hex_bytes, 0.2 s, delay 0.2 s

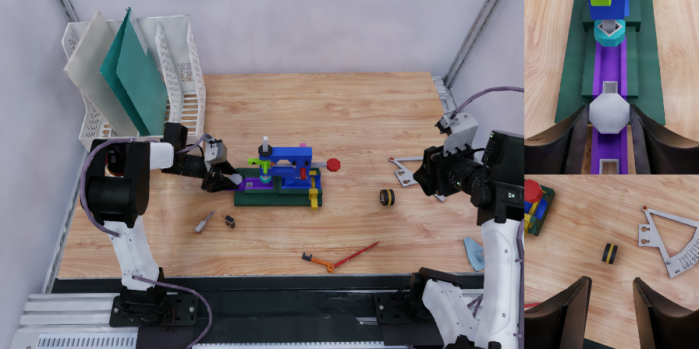R 346 680 431, -26 58 77, 94 -4 35, 38. L -80 864 528, 95 30 2, 2 2 -100, 34. Camera 920, -1 85 53, 100 1 0

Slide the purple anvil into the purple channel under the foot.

8008008008008008008A2805800801800800800FFF
